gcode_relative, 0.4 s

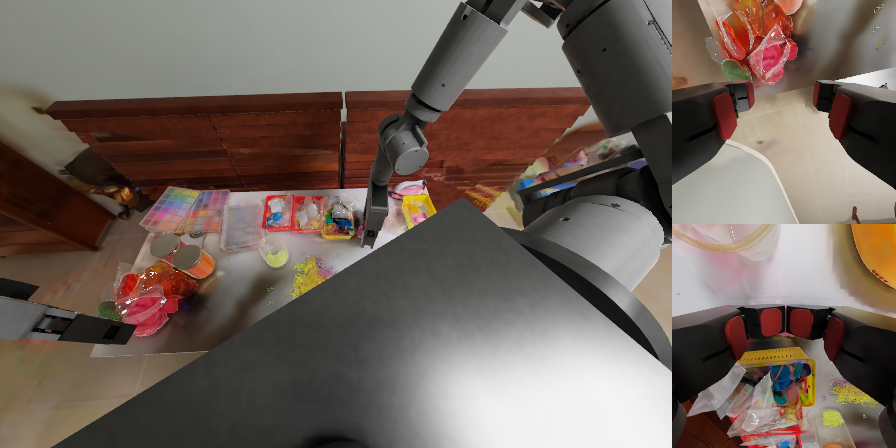R 408 -344 1, 0 0 -100, -77 64 0, 1. L 447 372 216, -1 2 -100, -71 -70 -1, 106. Base. Head -32 58. Camera 131 -31 726, 44 -28 -85, -53 -85 0

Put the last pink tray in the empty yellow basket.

T1 G91 G1 X21.1 Y-23.0 Z-0.2 A0.1 B-0.1 C8.4 S0.0
